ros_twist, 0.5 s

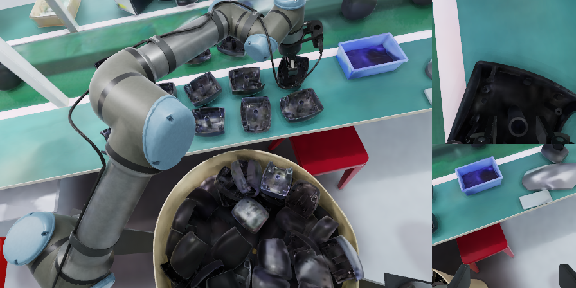R 373 -527 446, 51 3 -86, 1 -100 -4, 87. L 700 -98 59, 11 -21 -97, -97 -21 -7, 44. Camera 76 -7 766, 37 16 -91, 19 -98 -10

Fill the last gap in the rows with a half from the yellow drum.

right_twist: {linear: {x: 0.000, y: 0.000, z: 0.000}, angular: {x: 0.00, y: 0.00, z: 0.00}}
right_gripper: {position: 0.087}
left_twist: {linear: {x: -0.134, y: 0.013, z: 0.047}, angular: {x: -0.02, y: 0.06, z: 0.13}}
left_gripper: {position: 0.044}
